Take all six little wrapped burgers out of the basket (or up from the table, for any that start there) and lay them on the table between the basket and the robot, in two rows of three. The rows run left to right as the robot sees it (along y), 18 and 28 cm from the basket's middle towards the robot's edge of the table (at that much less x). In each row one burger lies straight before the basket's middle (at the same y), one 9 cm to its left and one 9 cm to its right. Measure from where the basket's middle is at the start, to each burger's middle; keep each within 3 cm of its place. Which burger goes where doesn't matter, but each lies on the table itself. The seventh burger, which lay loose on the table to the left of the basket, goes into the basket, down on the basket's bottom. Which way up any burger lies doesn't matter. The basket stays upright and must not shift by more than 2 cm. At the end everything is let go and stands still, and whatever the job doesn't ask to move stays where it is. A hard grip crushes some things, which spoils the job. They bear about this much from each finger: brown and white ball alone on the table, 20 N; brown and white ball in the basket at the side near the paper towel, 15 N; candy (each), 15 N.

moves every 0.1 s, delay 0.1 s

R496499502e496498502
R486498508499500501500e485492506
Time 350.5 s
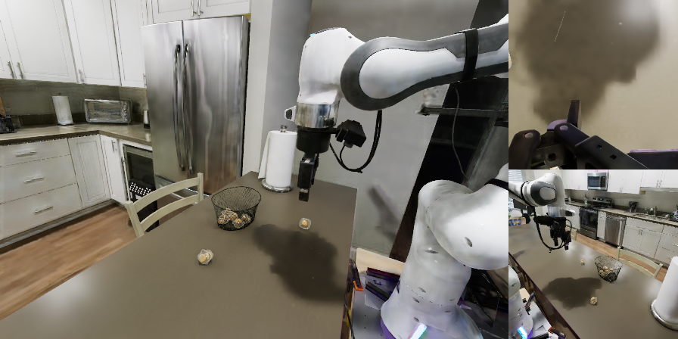C521 R537564370506600507462509408088e647488326

R470497519498501501500e468484513
R451496533496501502500e447475523
R435499549495502502500e426470533
R423507566495503501500e407470543
R417517580495504501500e395475552
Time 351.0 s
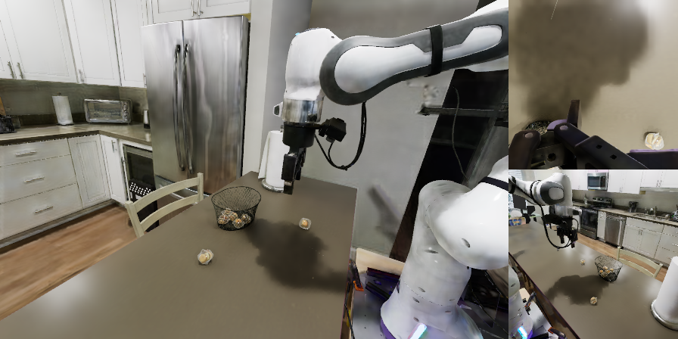C521 R529563375502600505461505408088e640484330

R416528590496504500500e390485559
R421537595497504499500e392496563
R430543594498504499500e400507562
R441543587499503499500e413514556
R454538573e431518546
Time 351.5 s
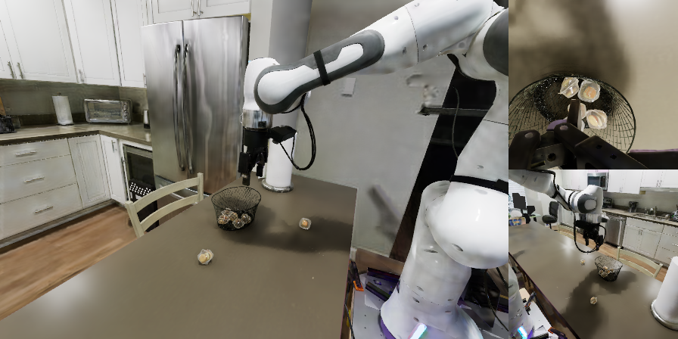C521 R502575408500600499454499411088e605479350

R466526553501501500500e452516533
R478511532e473510520
R486500517
R491494508
R494492505
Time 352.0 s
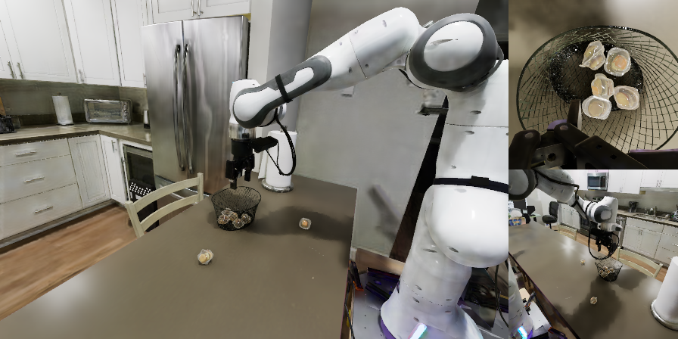C521 R493585423501600498451499413088e589483361

R496494505
R498496505
R500499504
R501500502
hold
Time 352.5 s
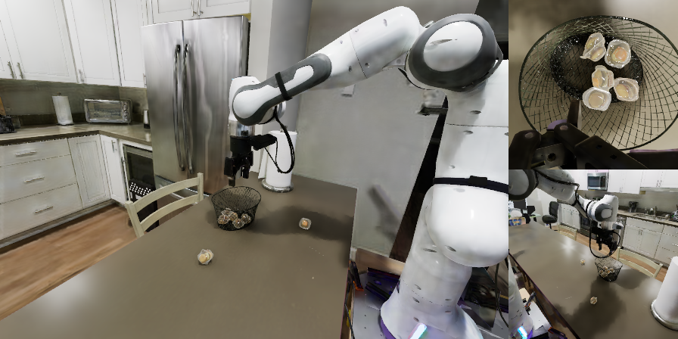C521 R492583424500600499452499412088e589483361

hold
hold
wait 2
R495512508500503501460
R489523517500506502460
R484534525501508503464
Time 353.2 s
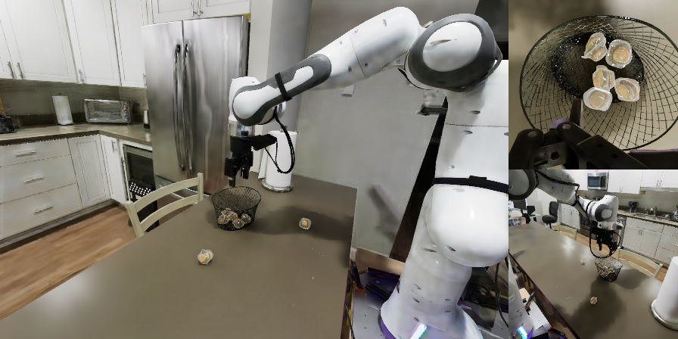C521 R492584425500600500452500412080e588483362

R485530522500508503474
R483533521500510504483
R481533521500512505493
R481533521500513505500
R483528517499511505500
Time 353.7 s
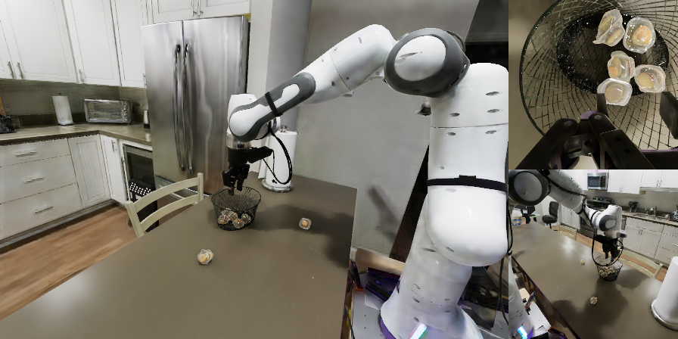C521 R488596433497600502446499416049e582487367

R486526512499509504500
R488523508499507503500
R490520505499506502500
R491517504499505502500
R492514503499505502500
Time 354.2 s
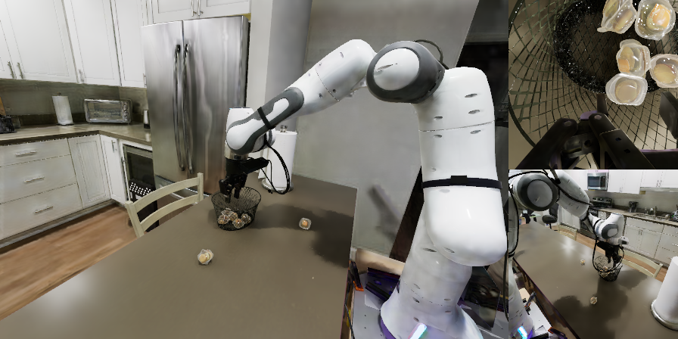C521 R485606437495600502441498419049e577491371

R493511503499504502500
R494510502499504502500
R494509502499504502500
R494509502499504502500
R494508502500504502500
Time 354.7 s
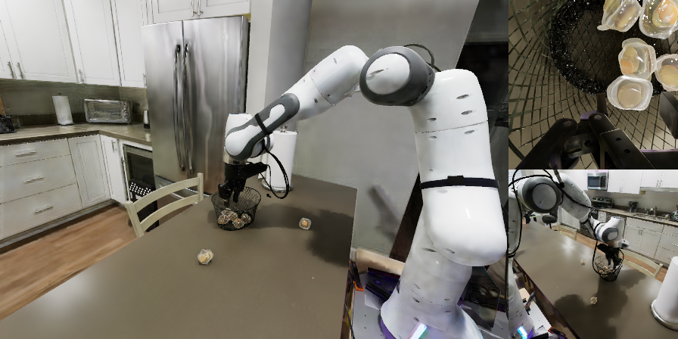C521 R484611437494600501441498419049e575493373

R495505502500504502500
R495503502500504502500
R496501501499504502500
R496500501499504502500
R496500501499504502500
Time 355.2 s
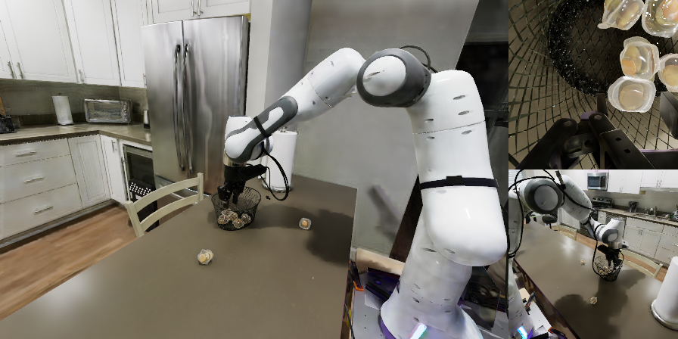C521 R484613438494600502441498419049e574494374

R496500501499504502500
R497500501500503501500
R498500500
hold
hold
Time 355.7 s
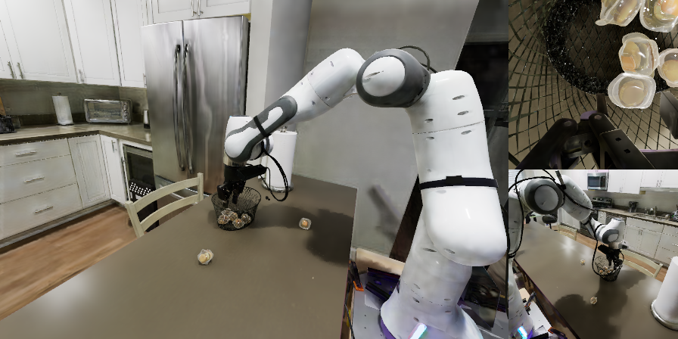C521 R483613438493600501438496421049e574494374

hold
hold
hold
hold
hold
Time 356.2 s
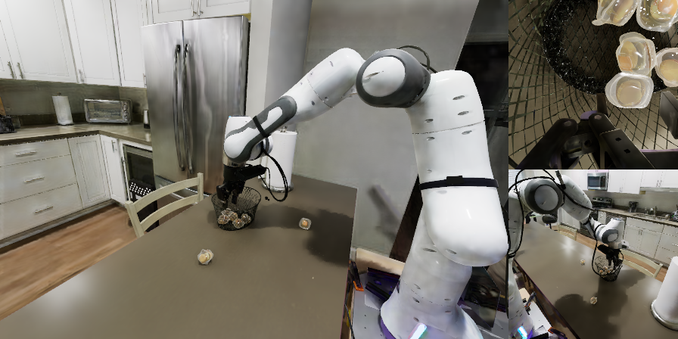C521 R483613438493600501438497422049e574494374

hold
R499502499
R498504498
R498506499
R498508499
R499509500
R499509500
R499509500
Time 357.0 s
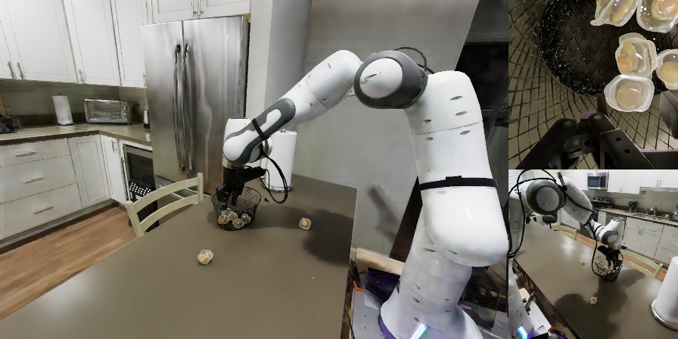C521 R482615438493600502438497421049e573494374

R499509500
R499508500
R499508500
R499507499
R499507499
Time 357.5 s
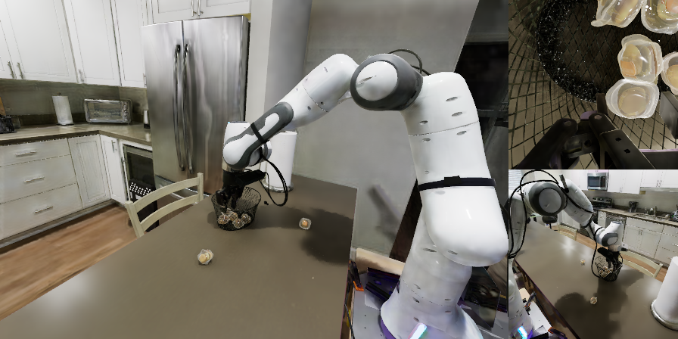C521 R482618438493600502438497421049e572496375

R499506499
R499506499
R499506499
R499506499
R499506499
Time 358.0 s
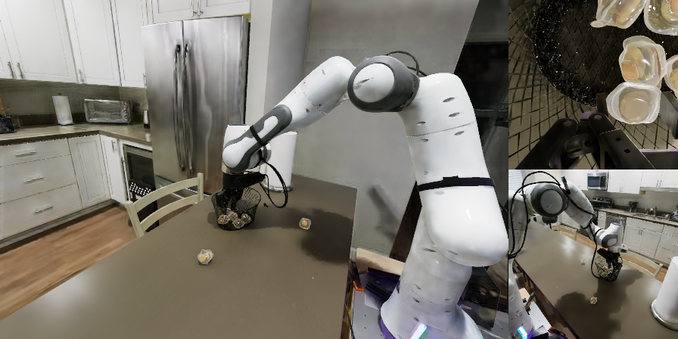C521 R482620438493600502438497421049e571497375

R499507499
R499507499
R499507499
R499505499
R500503499
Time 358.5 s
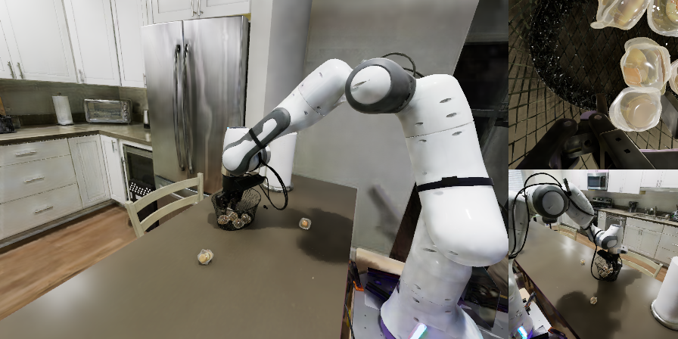C521 R482622438493600502438497421049e570497376

hold
hold
hold
R500500499499500500488
R500500499499500500488
